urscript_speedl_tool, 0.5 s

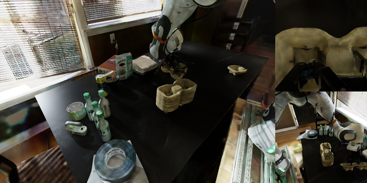R 234 436 856, 40 89 21, -45 -1 89, 57. Camera 540, -2 58 81, 100 4 0

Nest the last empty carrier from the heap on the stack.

speedl(in_tool([0.001, 0.001, -0.001, 0.00, 0.00, 0.00]), a=5)
rq_move(207)
